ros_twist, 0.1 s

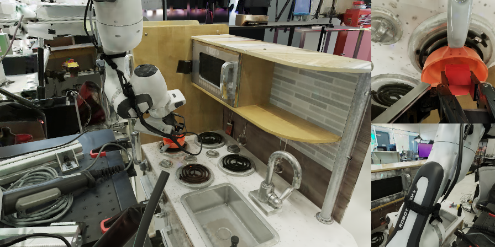R 550 382 56, 33 35 -88, -73 69 0, 30. Camera 295 -485 534, 31 85 -42, 94 -34 0

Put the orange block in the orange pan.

twist: {linear: {x: -0.001, y: 0.001, z: -0.005}, angular: {x: 0.00, y: 0.00, z: 0.00}}
gripper: {position: 0.000}
